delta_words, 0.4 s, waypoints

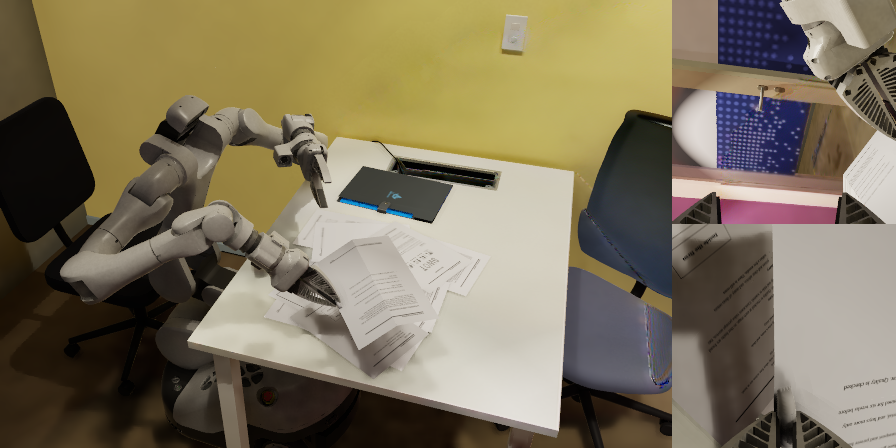R -6 1022 1177, 75 67 -2, 66 -73 16, 8. L -28 854 1390, 25 7 -96, -13 99 4, 65. Camera 1175, 0 56 83, 100 0 0

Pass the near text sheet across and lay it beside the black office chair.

R right 0 close 8 L right 4 down 75 near 25 tipaway 17 ccw 2 tipright 21 open 1
